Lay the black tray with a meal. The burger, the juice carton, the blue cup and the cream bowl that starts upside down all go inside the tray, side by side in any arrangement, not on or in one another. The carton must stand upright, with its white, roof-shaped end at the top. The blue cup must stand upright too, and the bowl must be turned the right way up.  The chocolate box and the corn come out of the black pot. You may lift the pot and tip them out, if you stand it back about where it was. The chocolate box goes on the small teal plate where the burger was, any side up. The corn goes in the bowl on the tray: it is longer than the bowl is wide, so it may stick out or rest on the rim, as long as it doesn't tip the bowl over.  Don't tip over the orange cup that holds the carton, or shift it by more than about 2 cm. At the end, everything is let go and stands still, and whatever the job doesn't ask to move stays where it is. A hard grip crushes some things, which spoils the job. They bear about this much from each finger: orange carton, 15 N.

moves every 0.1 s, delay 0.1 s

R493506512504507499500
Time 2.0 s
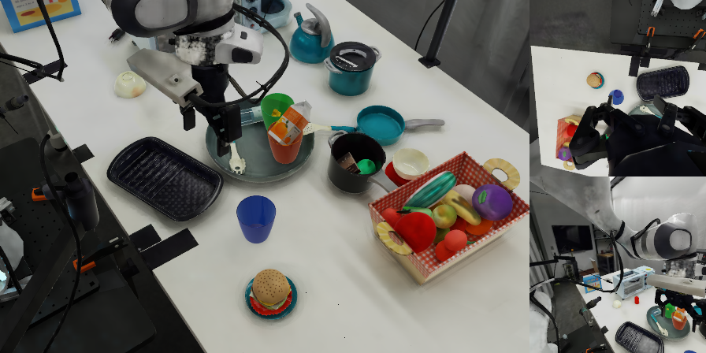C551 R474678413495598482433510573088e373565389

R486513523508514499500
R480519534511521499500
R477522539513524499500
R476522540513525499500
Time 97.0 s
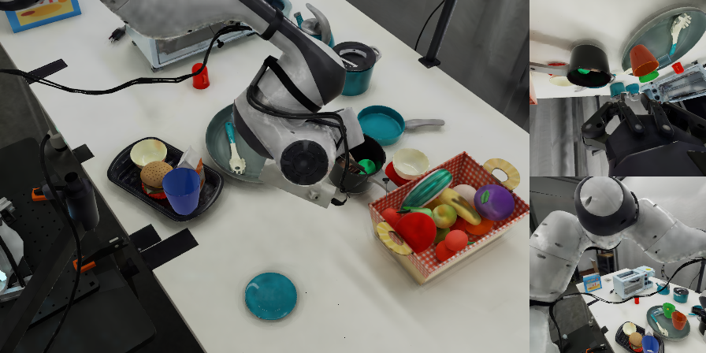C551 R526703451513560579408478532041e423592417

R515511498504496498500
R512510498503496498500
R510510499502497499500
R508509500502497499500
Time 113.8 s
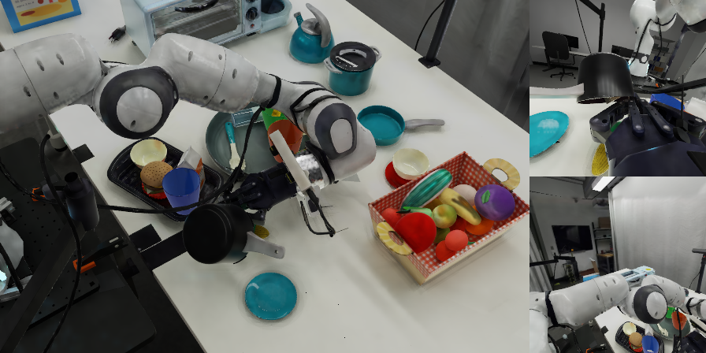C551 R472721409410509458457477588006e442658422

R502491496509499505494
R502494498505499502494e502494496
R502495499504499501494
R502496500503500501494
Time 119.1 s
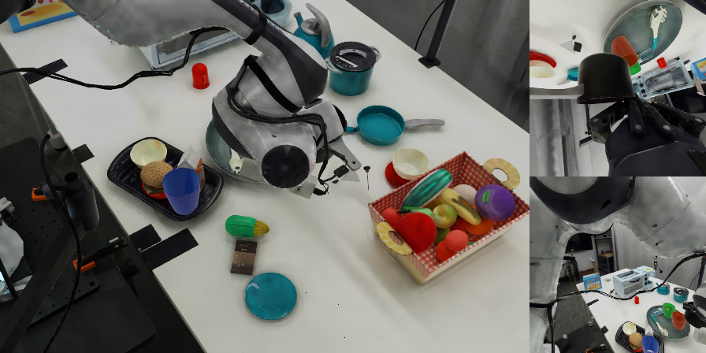C551 R514696456507552585406476522006e419583402

R546528510499504497494
R545534507499505498494
R545539507499505498494
R540544501499505498494
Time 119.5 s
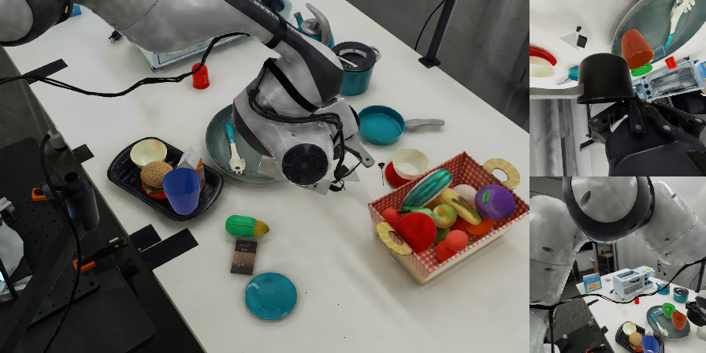C551 R522703462507552585405477522006e426591404

R534544496499504498494
R528535492499504498494
R527529489499504497494
R527523487500504497494
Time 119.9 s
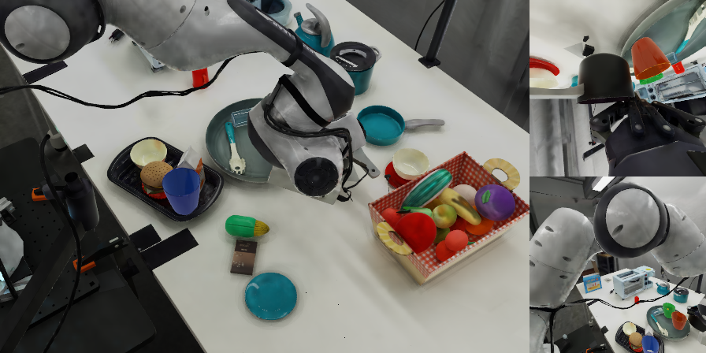C551 R526713463507552585405476522006e432598406

R526520486500504497494
R525518486500504497494
R523517488500504497494
R520513490500504497494
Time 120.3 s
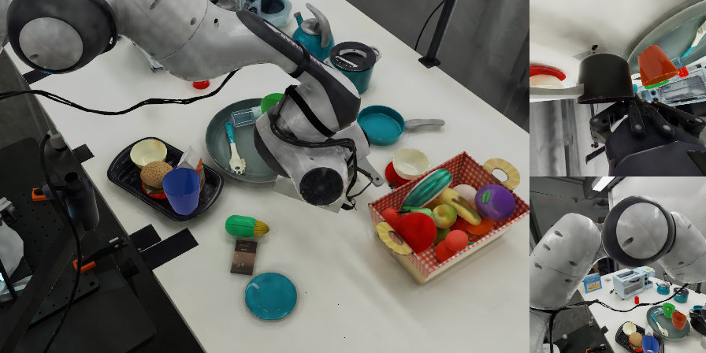C551 R529717461508553585405477523006e435602406

R519512490501504498494
R519512489501504498494
R520513488501504498494
R519512488501503498494
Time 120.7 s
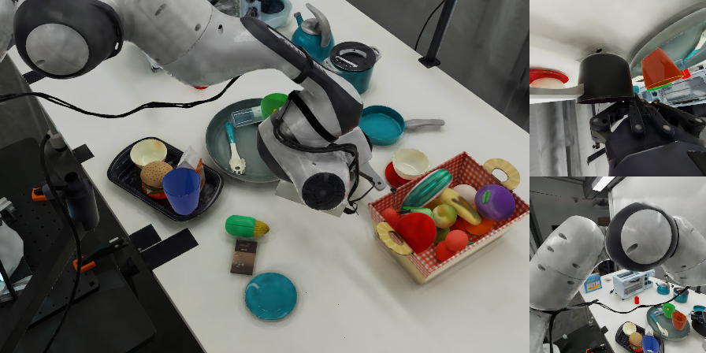C551 R530719460508553584406477523006e436604406

R518510490501503498494
R516508492501503497494
R515506492501503497494
R514505493501503498494
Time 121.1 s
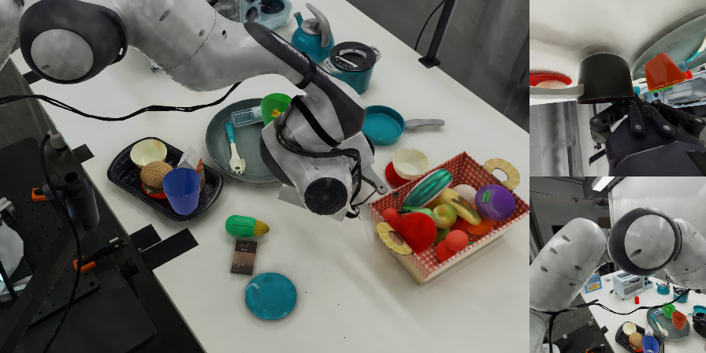C551 R531720459508553584406477524006e437605406

R514505493501503498494
R512505493500502498494
R508505494
R505503497
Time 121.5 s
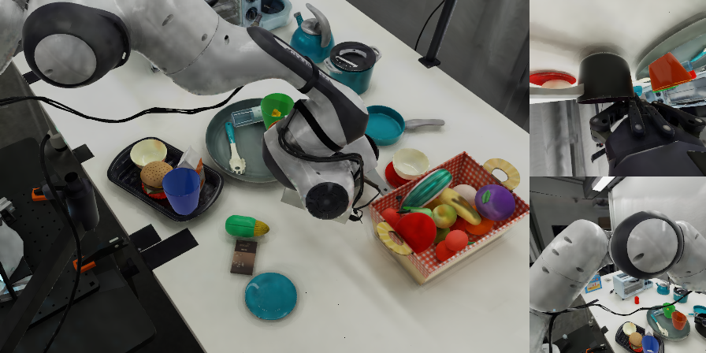C551 R534721458511552585406479525006e438607405

R502501499
hold
hold
hold
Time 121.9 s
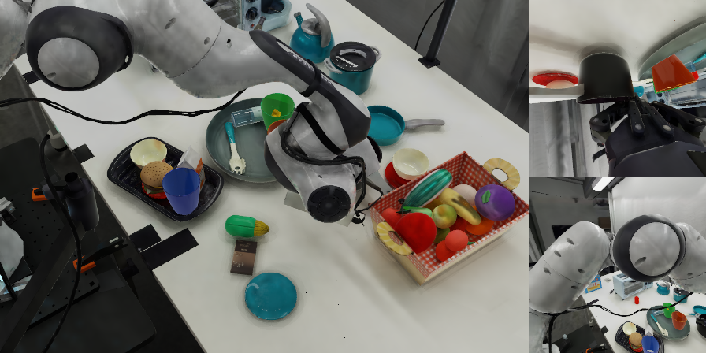C551 R535722457511552585406479526006e438608405

R498500500
R498500500
R498500501
R498500501
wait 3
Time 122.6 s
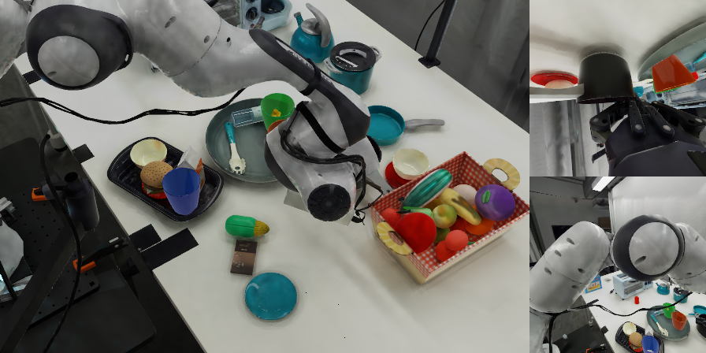C551 R535722458511552585406479525006e438608406

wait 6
R499499499500501501532
R499499499500501501532
R499499499500501501529
R499499500500501500519
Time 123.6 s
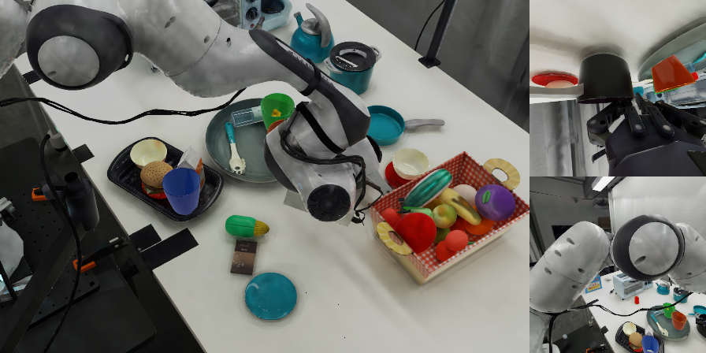C551 R535722458511552584406479525023e438608406

R499498500500501500510
R500498500
hold
hold
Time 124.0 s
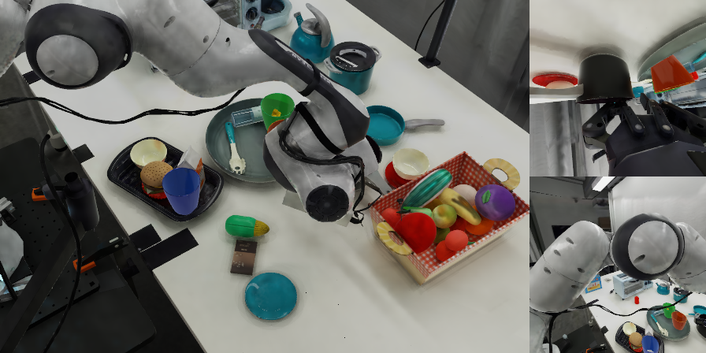C551 R534722457512552584406479526038e438607406

hold
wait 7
R501492497
R502483494
R502475492
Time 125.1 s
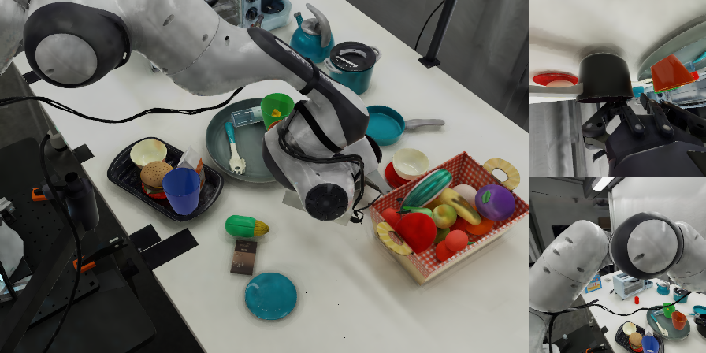C551 R535721458512552584406479526038e437606405

R502470488
R499469486
R497470486
R493470483498499506500
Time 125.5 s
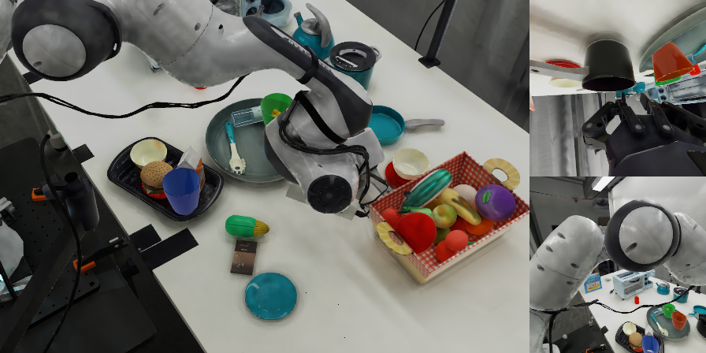C551 R537712455515552584406481528038e435602405

R490470481496500511500
R483476477493503516500
R478482476490505520500
R473491476488507522530
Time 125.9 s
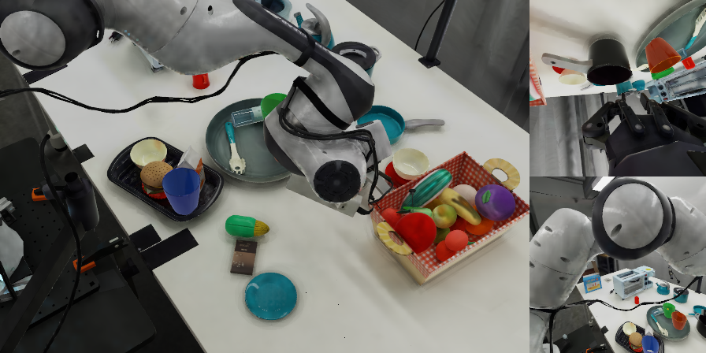C551 R536705449512558580410472533038e431597404

R471498477487508522530
R471504477486509522526
R471508477485510522516
R472510477484512521507
